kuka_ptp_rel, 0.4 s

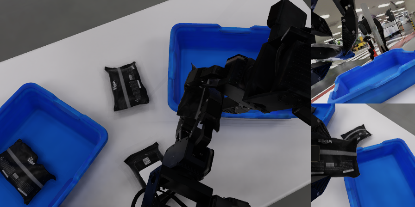R joints -32 -53 48 -123 -137 -13 -69, 456 -148 191, 40 21 -89, -63 -65 -43, 67. L joints -66 16 -126 -104 -40 69 5, 452 -141 198, 75 -65 -14, 19 41 -89, 51. Camera 214 66 810, 39 -18 -90, -42 -91 0

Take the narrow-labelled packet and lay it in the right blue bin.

R: PTP_REL {A1 -1.68, A2 -0.32, A3 -0.37, A4 5.20, A5 -1.66, A6 4.40, A7 2.01}
R: GRIP(25.6)
L: PTP_REL {A1 -0.22, A2 2.40, A3 -2.67, A4 -5.00, A5 -3.00, A6 3.66, A7 -1.14}
L: GRIP(51.9)
